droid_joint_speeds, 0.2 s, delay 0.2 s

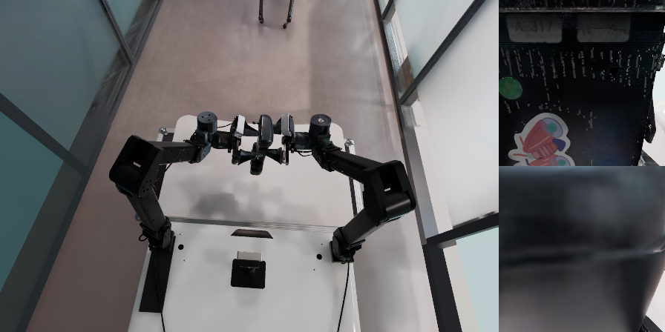R joints 19 88 45 33 -68 -11, 297 -18 209, 0 100 -8, 100 -1 -3, 79. L joints -26 97 47 40 66 11, 296 -9 185, -3 -100 -7, -100 2 4, 79. Camera -174 5 920, 47 2 -88, 6 -100 1

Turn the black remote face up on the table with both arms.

[0.00, 0.00, 0.00, 0.00, 0.00, 0.00, 0.00, 0.00, -0.01, 0.00, 0.00, 0.01, 0.00, 0.56]
